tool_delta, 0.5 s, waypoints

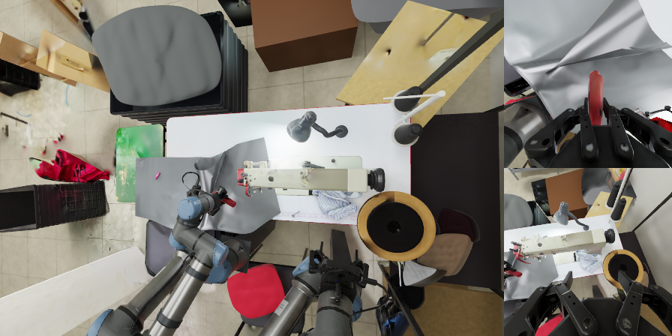R 25 761 -223, 7 88 47, 99 0 -16, 88. L -465 1067 -135, 0 100 0, 42 0 91, 31. Camera 1175, -29 96 1, 96 29 0

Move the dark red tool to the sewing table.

L507497487500500494470
